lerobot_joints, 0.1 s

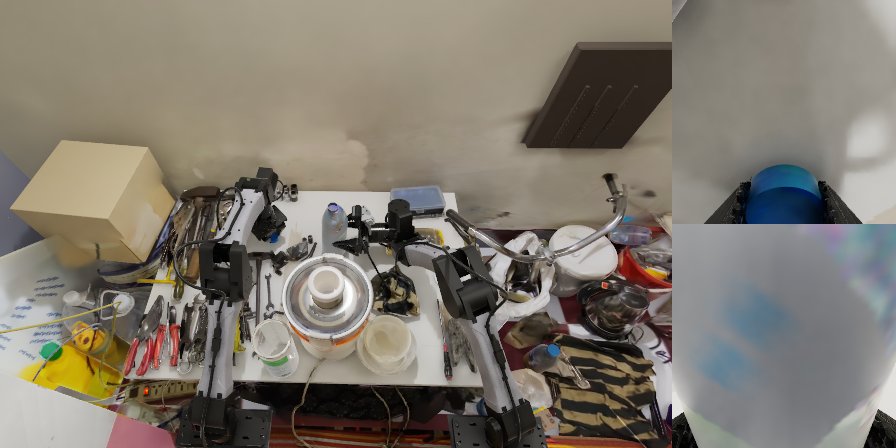R joints 23 148 99 35 -65 -12, 487 62 418, 4 99 -11, 100 -4 0, 69. L joints -6 150 138 -74 1 -49, 517 261 351, 7 -2 -100, 68 -73 6, 33. Camera -102 35 1326, 56 3 -82, 3 -100 -2
{"right_j1.pos": 22.6, "right_j2.pos": 147.6, "right_j3.pos": 99.0, "right_j4.pos": 34.8, "right_j5.pos": -64.7, "right_j6.pos": -12.5, "right_grip.pos": 74, "left_j1.pos": -5.5, "left_j2.pos": 150.3, "left_j3.pos": 138.3, "left_j4.pos": -73.7, "left_j5.pos": 0.9, "left_j6.pos": -48.8, "left_grip.pos": 35}

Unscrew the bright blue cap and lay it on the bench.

{"right_j1.pos": 22.7, "right_j2.pos": 147.6, "right_j3.pos": 98.7, "right_j4.pos": 34.5, "right_j5.pos": -64.6, "right_j6.pos": -12.7, "right_grip.pos": 59, "left_j1.pos": -5.6, "left_j2.pos": 149.7, "left_j3.pos": 137.9, "left_j4.pos": -73.4, "left_j5.pos": 0.7, "left_j6.pos": -48.7, "left_grip.pos": 21}
